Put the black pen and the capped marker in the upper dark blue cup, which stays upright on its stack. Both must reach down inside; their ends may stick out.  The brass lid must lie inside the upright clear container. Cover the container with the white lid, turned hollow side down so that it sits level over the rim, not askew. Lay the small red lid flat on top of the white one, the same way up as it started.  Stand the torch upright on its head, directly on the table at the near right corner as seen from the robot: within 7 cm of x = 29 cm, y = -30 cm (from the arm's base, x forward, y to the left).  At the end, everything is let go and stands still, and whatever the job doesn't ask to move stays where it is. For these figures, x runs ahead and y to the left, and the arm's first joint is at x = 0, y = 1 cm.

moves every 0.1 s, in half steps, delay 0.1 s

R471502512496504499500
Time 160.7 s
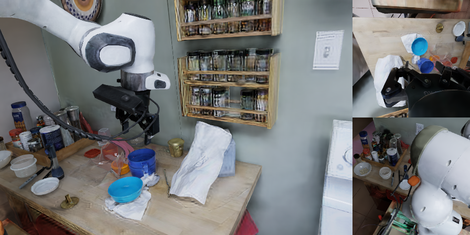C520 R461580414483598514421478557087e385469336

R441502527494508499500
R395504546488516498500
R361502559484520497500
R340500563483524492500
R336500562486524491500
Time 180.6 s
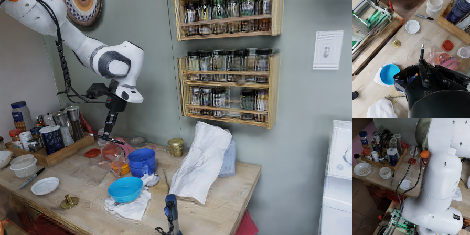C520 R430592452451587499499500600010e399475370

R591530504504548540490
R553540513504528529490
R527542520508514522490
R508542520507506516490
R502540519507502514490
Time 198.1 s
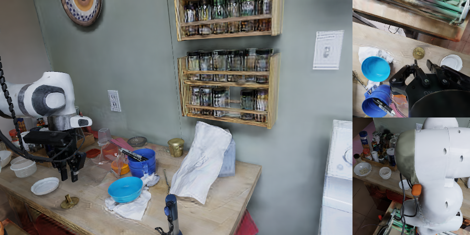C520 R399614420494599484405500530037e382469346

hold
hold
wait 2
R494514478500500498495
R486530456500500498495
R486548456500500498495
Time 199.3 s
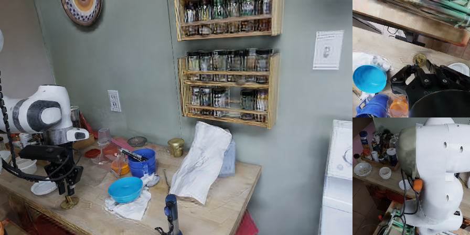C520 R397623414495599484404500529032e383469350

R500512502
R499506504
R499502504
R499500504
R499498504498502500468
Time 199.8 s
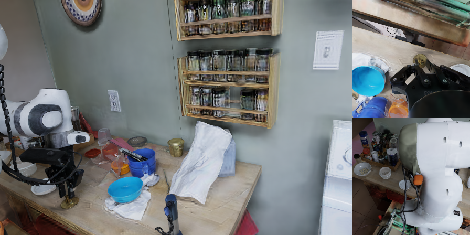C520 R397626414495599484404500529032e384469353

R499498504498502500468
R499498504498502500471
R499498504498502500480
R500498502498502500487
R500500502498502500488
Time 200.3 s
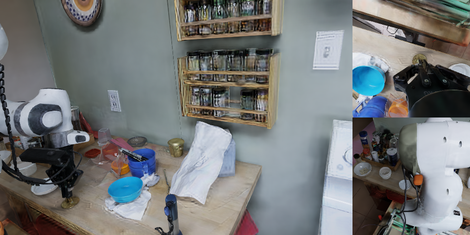C520 R396625414495599484404500529012e384469353

R502500500498502500488
hold
R503498496
R503498496
R503498496
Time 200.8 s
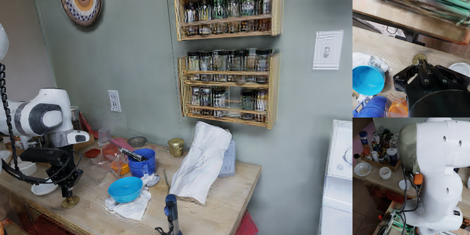C520 R396626415495599484405500530012e384469354

hold
hold
R498466502
R495434503
R461416533504490501490
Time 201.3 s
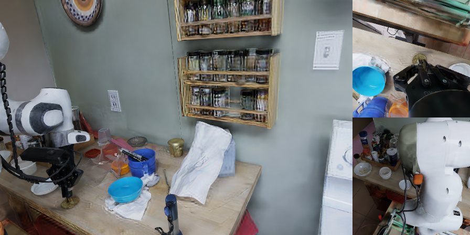C520 R397624414495598481405500530012e383469352

R424408560508482500490
R382422586510474500490
R353440601510472502490
R337456608507470506490
R336468611505470507490
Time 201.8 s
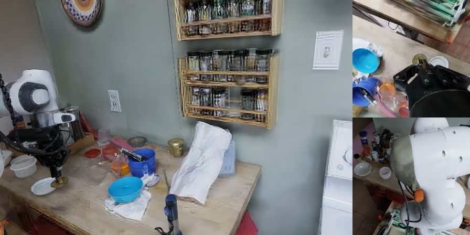C520 R380610429501599486401503515012e379469348

R337476616502470509490
R337482618500472508490
R339484620501470506490
R343484621501470504490
R345486619501470504490
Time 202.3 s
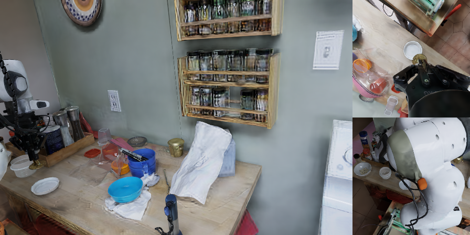C520 R352603449502600490400501495012e377471360

R347486618500470502490
R371492600500476502490
R393498582500480502490
R432516551497488504490
R459532528498492502490
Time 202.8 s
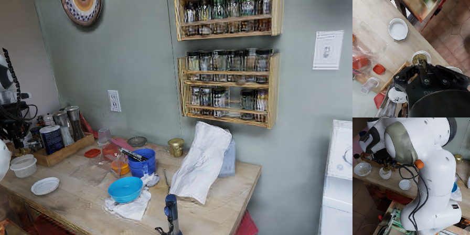C520 R331600466502600493402501480012e375476375

R477542512
R483546503
R484548501
R481552502
R481566504
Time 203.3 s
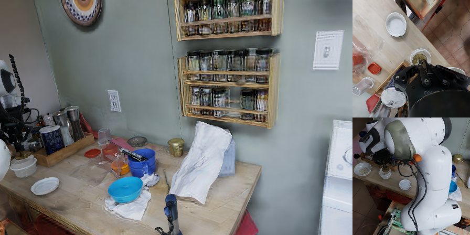C520 R331606467504599490402501479012e375479382

R481582504
R483588503
R484590501
R486574499
R486558499
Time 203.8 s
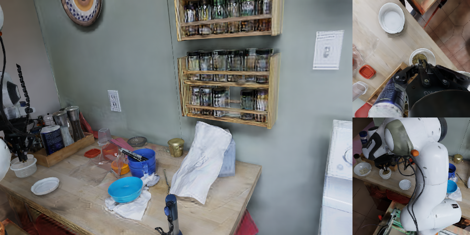C520 R330618468503599490402501479012e375483389

R486538499
R486526499
R486516499
R488512500
R488512500
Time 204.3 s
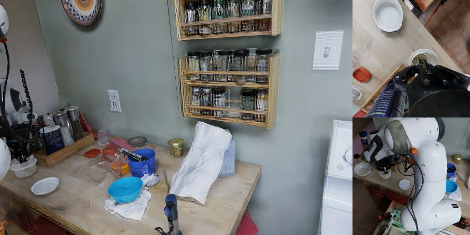C520 R330622468503599490402501479012e374485392

R488512500
R488510498
R493508494
R499506496
R503502496
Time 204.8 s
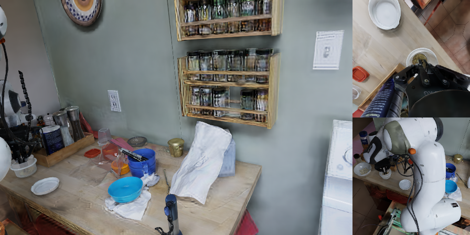C520 R328624468502600492403501478012e373485392

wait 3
R500496500
R498496500
R500496500
R500496500
R500496500
hold
R500496500500500502514
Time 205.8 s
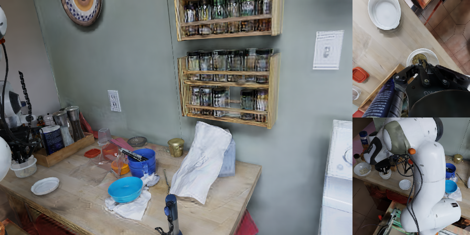C520 R329624468503600492402501478012e373485391

R500496498500500502507
R498466498500500502507
R498438498
R504410491496504501500
R512392482490508500500
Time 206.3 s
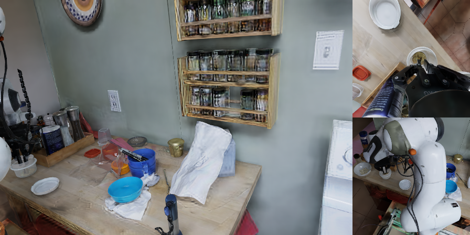C520 R328618469501600493402500480018e374483389

R546418454471534504500
R577450432453562509500
R603484417440582516500
R616506411435596519500
R617514408434600525505
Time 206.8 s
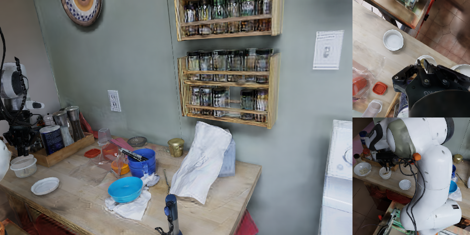C520 R342608458488595470402493518018e379479382

R611514404435602530505
R605510405439604537500
R601506406443604539500
R599504406448604544500
R598502408451604549500
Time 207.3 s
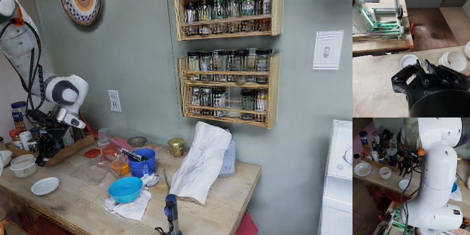C520 R365611442444573461437492577024e391479382

R587508416459598549500
R577516424468590548500
R537534448481560535500
R502546472489534524500
R481536492495512513500
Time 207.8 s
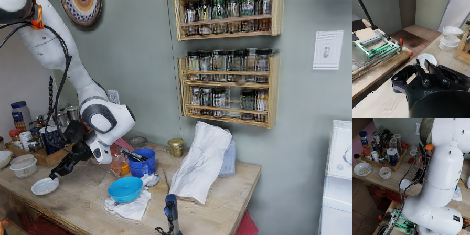C520 R380615428414550488486500599024e403480380

R474524505498502508500
R484514509
R492508511
R498506512
R500508512
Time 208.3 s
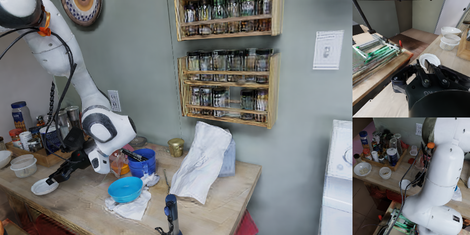C520 R377617427412547488487501599024e405482382

R500508510
R500508508
R499506506
R500504502
hold
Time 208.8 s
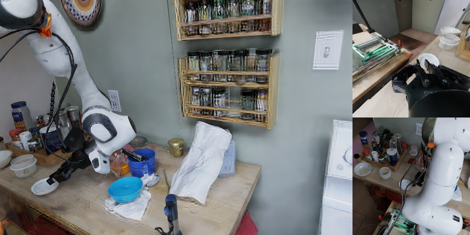C520 R377618429412547489487500599024e405483383

hold
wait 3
R484510497
R469524494
R453536490
R442542484
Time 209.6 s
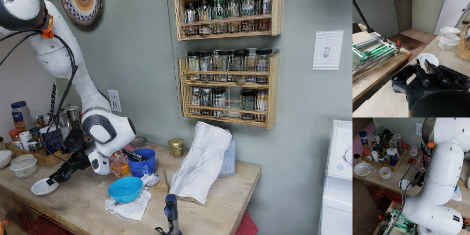C520 R374620429412547489488499599024e405484385

R444540482
R451534482
R462526484
R470520486
R478514487
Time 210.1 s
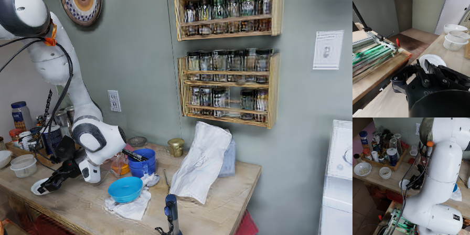C520 R366626428412546488487500599024e404486389

R484510489
R490506490
R492502490
R494500491
R494500491
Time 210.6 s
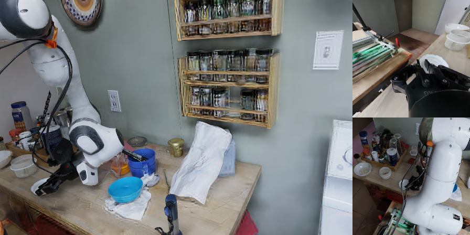C520 R364627428412546489487500599024e404487390

R496500491
R497498493
R498496498500500498476
R500496500500500498476
R500494500500500498478
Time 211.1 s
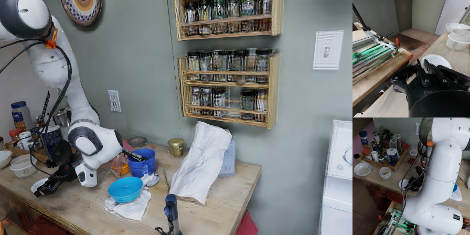C520 R364628426412547489487500599012e404487390

R500494500500500498488
R500494500
R500496500
hold
hold
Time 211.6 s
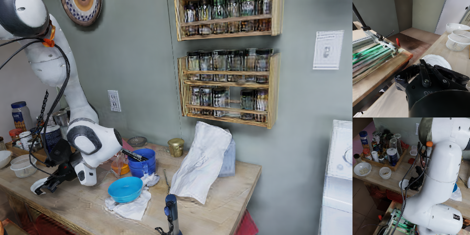C520 R364627426413547489487499599003e403485388

R500468500496498499497
R500438500
R498422498470476488496
R498416491444456474497
R498434489424438452497
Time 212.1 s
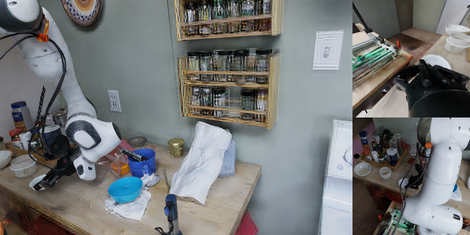C520 R363620426415549479481509598003e399483387

R498458500415428436497
R502478502417428416497
R507494504424428405497
R517504508441436390497
R522510511457438379497
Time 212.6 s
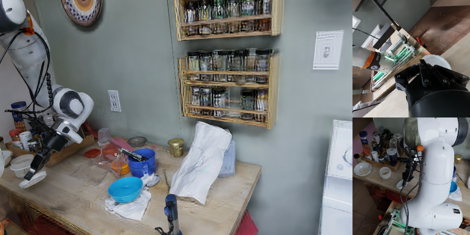C520 R360611423465559427463563568003e386484390

R527508516483444372497
R527502518502446370497
R527496520522450372497
R526490522538450375497
R526488524559454383497
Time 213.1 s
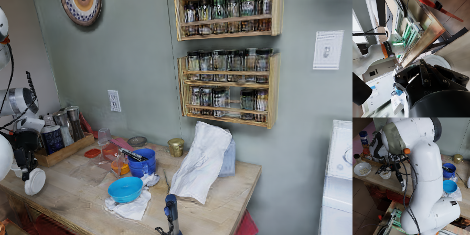C520 R360612424539560430500576565003e369487393

R526490524577454393497
R527504518573460415497
R528516514565466434497
R529530516543478458497
R531540521526486475497
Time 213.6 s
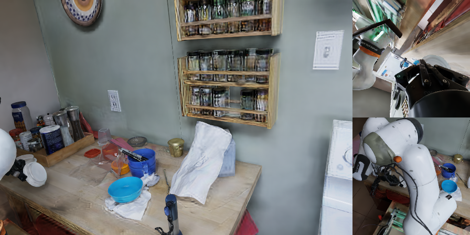C520 R360612424581549469512539591003e356488388

R530548524511494486497
R527554526506498491497
R523544525502498492497
R518530524501496494497
R513518525501496494497
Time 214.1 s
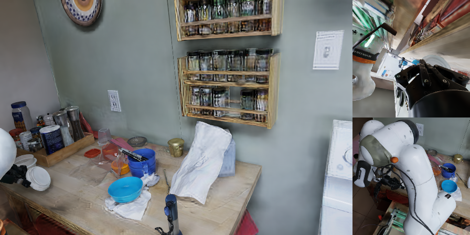C520 R362618424583547471512534593003e353490389

R511512527501496494497
R511510525501496494497
R511510525501496494497
R510510522
R505508515
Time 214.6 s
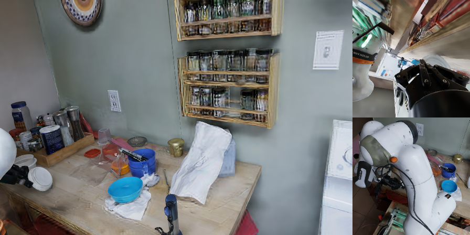C520 R363619426584546473511533594003e352491390

R502506509
hold
hold
R500492498
R501492496
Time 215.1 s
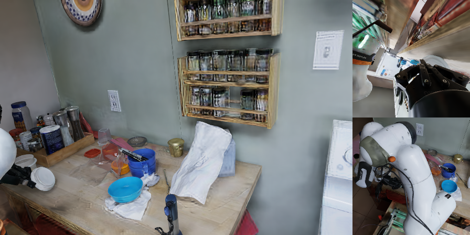C520 R363621427585546473511533594003e351493392

R501492496
R501492496
R501494496
R500494498
R498496498
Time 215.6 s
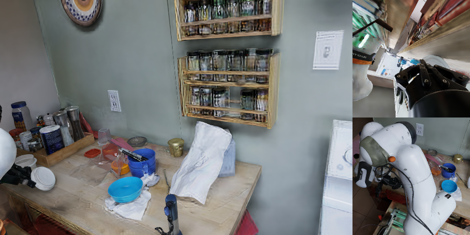C520 R364620427585545473512533594003e351493392

R498496498
R498496498500500502532
R500496498500500502532
R500496498500500502530
R500498498500500500521
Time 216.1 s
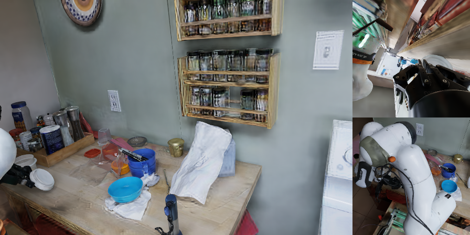C520 R363620427585545473512533594021e351493392

R501500496498500500513
R501502496498500500505
R490508500500498512500
R476514505501498525500
R465522509501494537500
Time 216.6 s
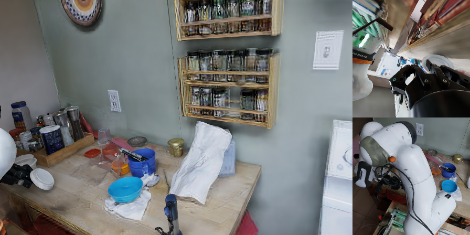C520 R362620428585547474510533594034e352491391

R460524508499494543500
R460526506497492546500
R461528502494490548500
R461528502491488545500
R459528502491488543500
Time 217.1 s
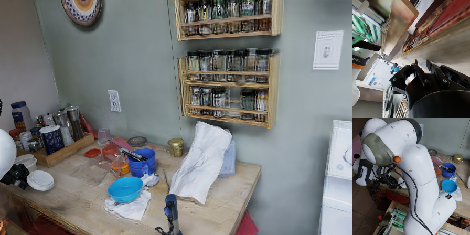C520 R355624431573565480496534594034e356487388

R456514503490490537500
R454502503492492531500
R458472508492494527500
R461448512492496527500
R501448525488496551518
